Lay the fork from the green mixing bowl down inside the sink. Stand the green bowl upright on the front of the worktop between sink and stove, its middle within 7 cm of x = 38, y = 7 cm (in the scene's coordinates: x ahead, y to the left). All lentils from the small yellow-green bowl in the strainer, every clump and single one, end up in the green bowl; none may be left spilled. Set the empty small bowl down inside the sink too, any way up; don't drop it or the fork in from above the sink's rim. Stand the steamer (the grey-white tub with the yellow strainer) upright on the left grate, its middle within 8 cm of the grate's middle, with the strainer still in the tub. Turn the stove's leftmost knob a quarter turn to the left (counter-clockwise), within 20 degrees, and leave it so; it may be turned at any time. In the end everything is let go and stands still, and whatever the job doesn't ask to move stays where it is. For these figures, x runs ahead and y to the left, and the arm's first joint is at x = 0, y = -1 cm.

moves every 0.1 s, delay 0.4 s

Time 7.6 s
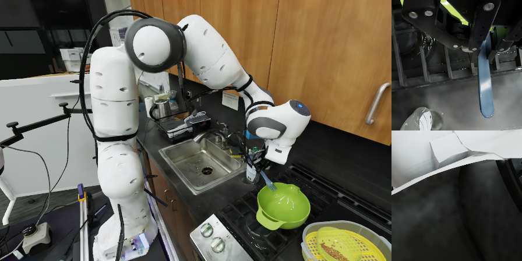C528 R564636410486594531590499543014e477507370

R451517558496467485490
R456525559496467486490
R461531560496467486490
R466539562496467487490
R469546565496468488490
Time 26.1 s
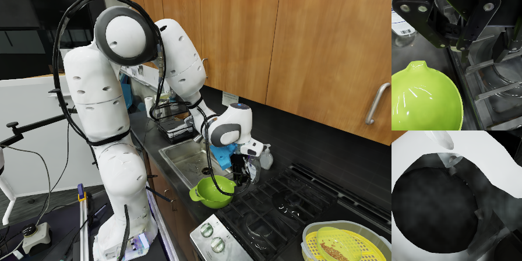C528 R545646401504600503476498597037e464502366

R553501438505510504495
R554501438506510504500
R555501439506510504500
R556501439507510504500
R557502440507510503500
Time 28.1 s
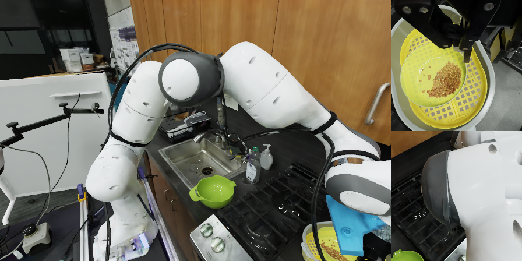C528 R606642323505599514529485595032e503524355

hold
hold
hold
hold
hold
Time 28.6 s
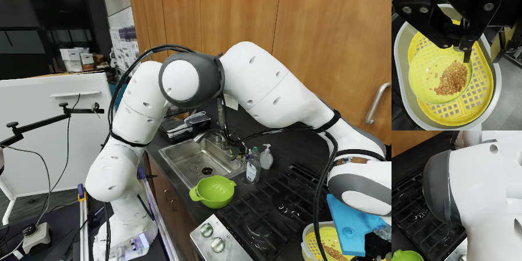C528 R606641325505598518526481595032e504524355

hold
R501507501
R501513502
R502526504
R504536506
R506540505
R507540504
R507534502
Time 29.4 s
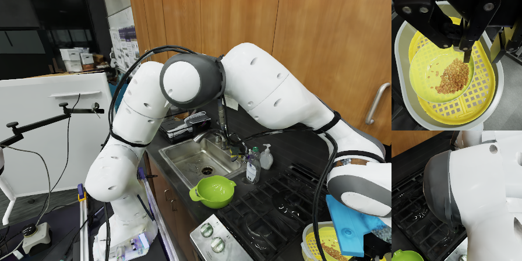C528 R606643326504598519526481595032e504525355

R508527500
R507518499498501497500
R507512498499501497500
R506507498499501497469
R505504497498500498469
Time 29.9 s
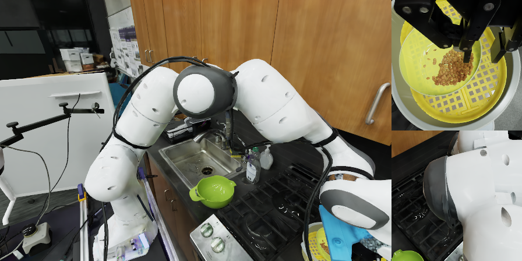C528 R606657329503598520526480594032e509530355

R505502497498500498471
R505501497498500498482
R504501497498500498491
R504501497
R503501498
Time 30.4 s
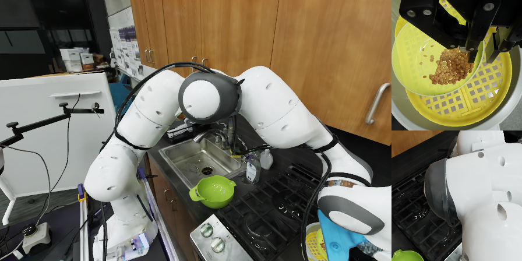C528 R607661329503598520527480594014e511533355

R502500498
R500501499
hold
hold
R498501500
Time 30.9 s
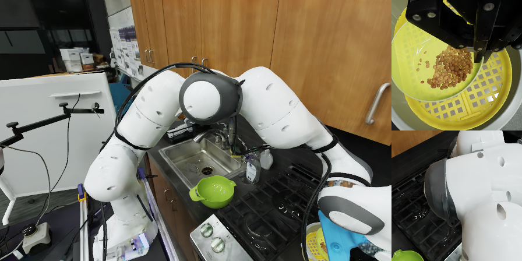C528 R608661329504598519527480594003e511533355

R498501500
R498501500
R498501500
R498501500
R498501500
R498494500
R498488500
R498470500
R498453500
R497440501
R494434503
R492443504501502503497
R490455505501503503497
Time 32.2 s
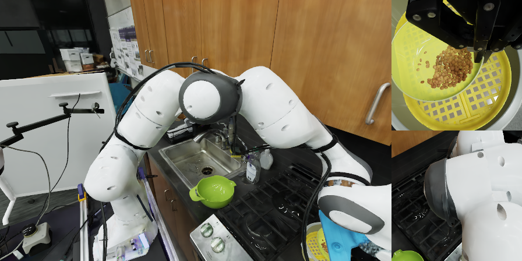C528 R609659328506598518526481595003e510532355

R489471504501503504497
R489483504501503504497
R489489504501503504497
R489490503501502504497
R490490503501502504497
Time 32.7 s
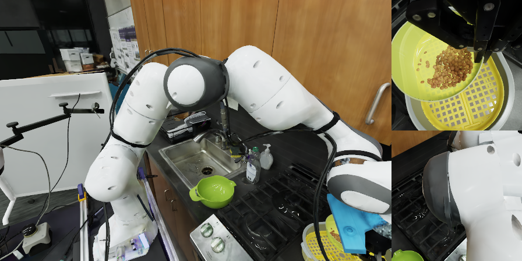C528 R611642328508598518524481595003e505526355

R491489503501502503497
R493489503500502503497
R495491503
R497495502
R498499501
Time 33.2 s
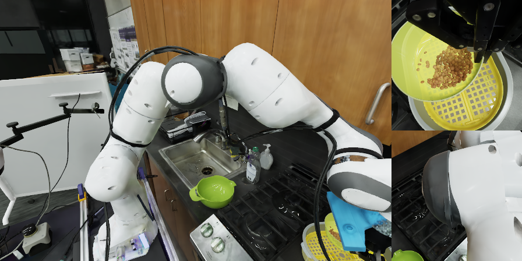C528 R609641328506598518524481595003e504525355

R499502499
R500503499
R501502499
R502501499
R502501499
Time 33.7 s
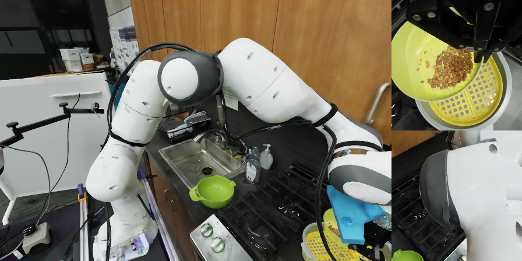C528 R608638329505598518526481595003e503523356

R502501499
R502501499
R502501499
R502501499
R495502508500496499497
R487504516500493499497
R471507534499485500497
R457508549499478499497
R446508562498473499497
R438507567498470498497
R434506569499469498497
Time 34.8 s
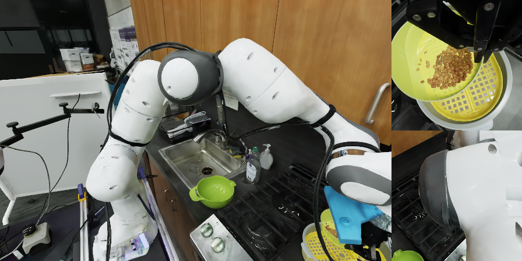C528 R606640331503598518524482595003e502523356

R432506568499468498497
R432506566499468498497
R432506564499468497497
R434506564499469497497
R434506563499469497497
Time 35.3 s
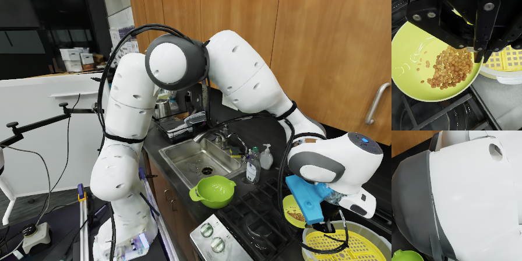C528 R588645353494599515493485599003e493515362

R437504561496471496497
R440503560494474494497
R445500558487481488497
R450498554483488484497
R463496540486494486497
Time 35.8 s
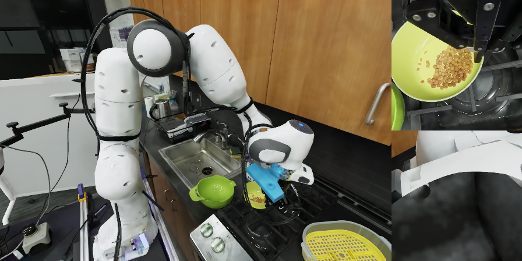C528 R563650378488599509457487589003e481508366

R468494535486497485497
R481493523490500487497
R481494525486501484497
R485494521489501487497
R483495521483501483497
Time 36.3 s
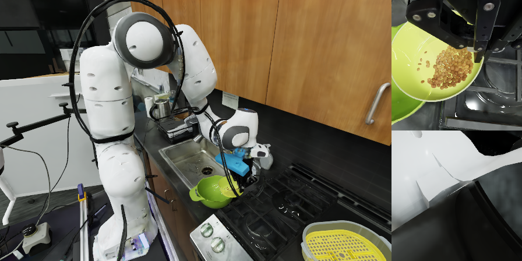C528 R545652398500599487437510577003e471504370

R484494519478502480497
R486495519473502476497
R489496522471502475497
R493500524471501475497
R495504525471501476497
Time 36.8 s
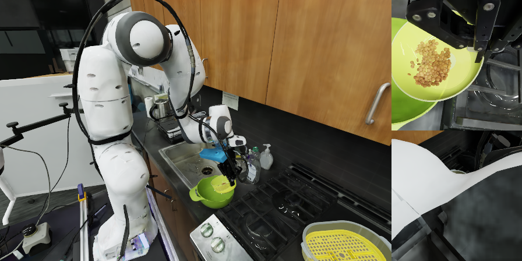C528 R537652406518593469440536572003e467504374

R495507525472501477497
R495509525473502478497
R494510525474502478497
R493510524474501479497
R492510523475501480497
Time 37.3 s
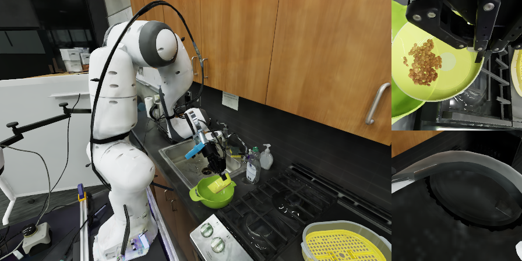C528 R530648411544567440457574552003e467508388

R491509523476501481497
R491508522476502482497
R490508521477502482497
R490508519479503484497
R489508516482504485497
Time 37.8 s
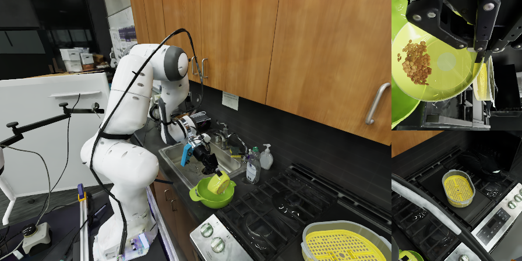C528 R527648417558531425481595525003e470523411

R491507511487504490497
R493506506492505494497
R494505502496505497497
R495502500498505499497
R494502499499505500497
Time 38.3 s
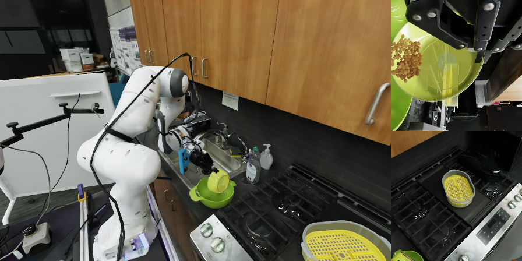C528 R524649424563499422501600500003e468542427

R493502498499505500497
R494502498499504500497
R496503499
R498502500
hold
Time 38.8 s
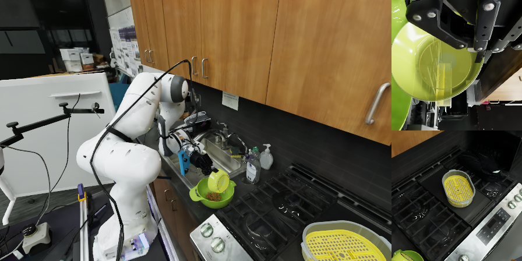C528 R524650425561493421506600496003e467548431

hold
hold
hold
hold
R501495499506499506497
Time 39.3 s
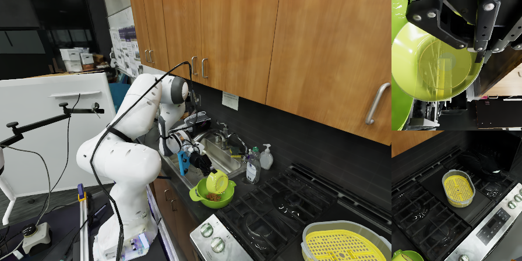C528 R522651425559492420506600495003e467548431

R502491498511499510497
R504483495523499519497
R505475491533500527497
R500470491540500533497
R495466492543500535497
R478476509545498535497
R462489525545497534497
R449504542543497532497
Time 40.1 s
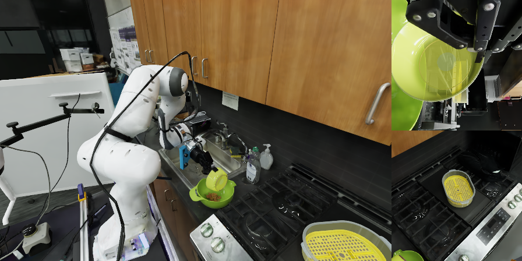C528 R524649427558516420491599513003e468537423

R444515552541497530497
R452527556537497527497
R462536557534497525497
R477548557529498521497
R487557557526499519497
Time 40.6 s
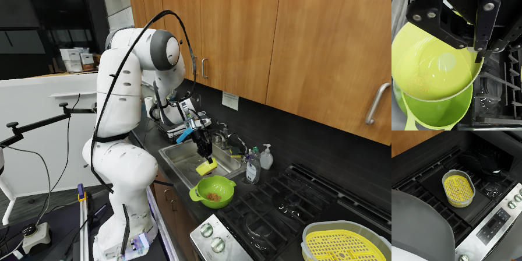C528 R515645438535576445453565560003e466511395

R494567560523499518497
R497572564522499518497
R499576565521499517497
R500577565520499516497
R500581555517500514497
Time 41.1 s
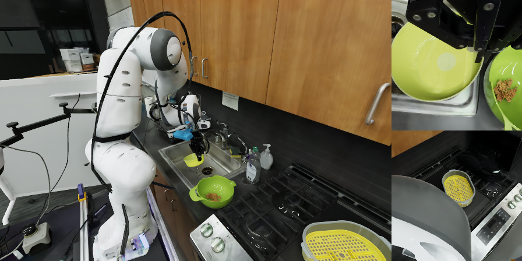C528 R502659460510598481439521577003e469512394

R499582547515500511497
R499580536512500508497
R498576527509500506497
R499566521507500504497
R501558517506500502497
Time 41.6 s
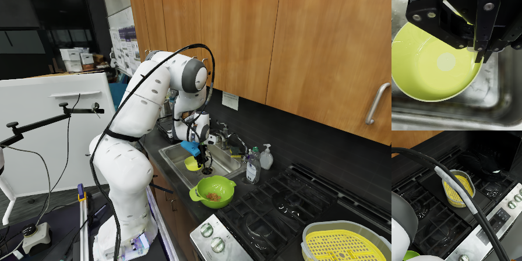C528 R502686479491600502438493578003e487531408

R503547515506500501497
R503539514505500500497
R502528513505499500497
R502520512504499499497
R502510511504499499497
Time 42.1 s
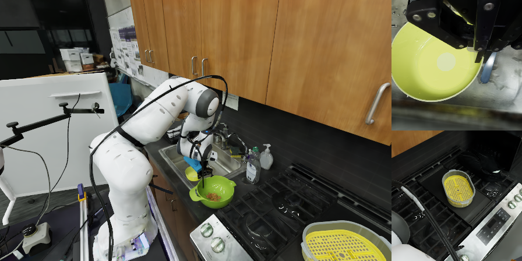C528 R500712484484598508439484577003e497554417

R502504510504500499497
R501500509504500499533
R501499508503500499533
R500499507503499499532
R499499506503499499522
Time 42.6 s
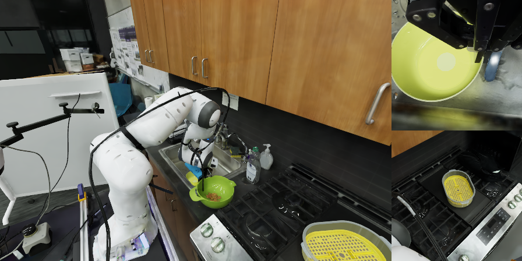C528 R501722485483598509439483577003e499564419

R499499505503499499512
R499499503
hold
hold
hold
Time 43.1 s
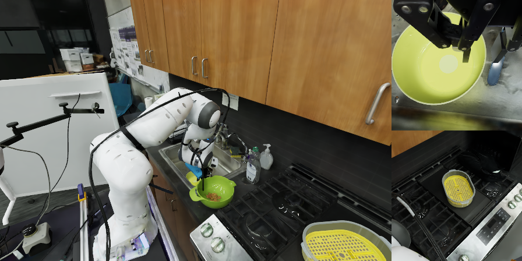C528 R501722487484598511439482577035e499565419

hold
R499499498
R499499498
R499499498
hold
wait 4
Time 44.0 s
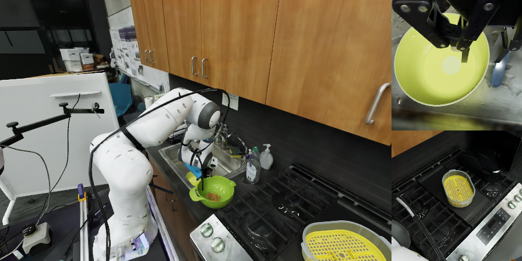C528 R501722488484598512438481576037e499565419

hold
R503488498
R505477497
R507452493499503498500
R508431489497504496500
R505412485495508493500
R503402480492512489500
R503402470490514488500
R503404464489515487500
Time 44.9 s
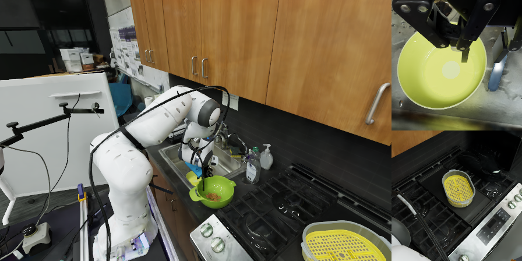C528 R503717488486598513438481576037e498560418

R509411454490514488500
R516419445491514490500
R524428436493513491500
R530434430493512492500
R533439428494510493500
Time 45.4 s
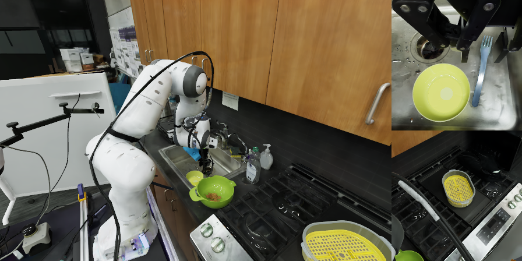C528 R507686484501600509444493583037e484533412

R533442429494509493500
R535447430495509493500
R537452430495509493500
R542461430495509494500
R546467431495509494500
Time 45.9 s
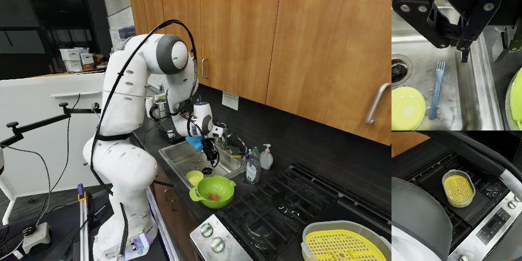C528 R520663463513599501455505589037e472514396

R551476432495508494500
R554482432495508494500
R557488433495507494500
R560492434495507494500
R563493436496506493500
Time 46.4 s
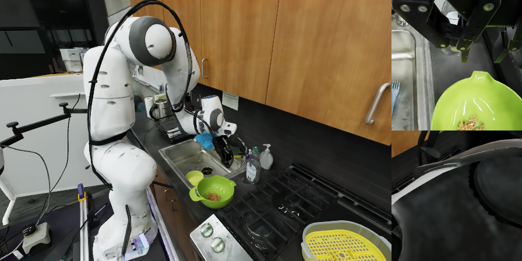C528 R537648438522597495464513592037e467505380

R568494439497506493500
R571495439496505493500
R574498440496505493500
R575500440495504493504
R577502440495504493500
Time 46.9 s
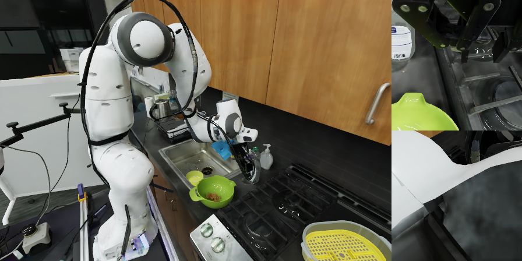C528 R557645412529595488474520595037e470505373

R578502439495504493505
R579502438494504493500
R575503441494503493500
R572503445495503493500
R560504458496502495500
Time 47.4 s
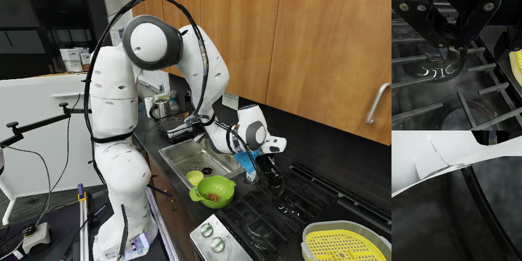C528 R580642388535592483484524596040e477507372

R550504468497502496500
R536504483497501498500
R526503495
R518502501
R514502502
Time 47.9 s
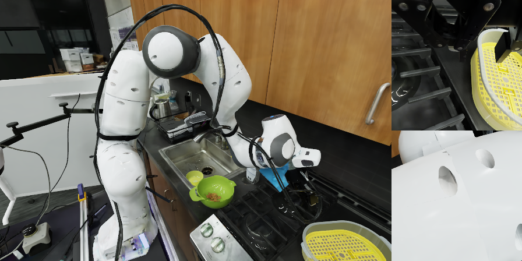C528 R601642366541588477492529595042e488513373

R512502502
R512501502
R510502502
R507502501
R504502500
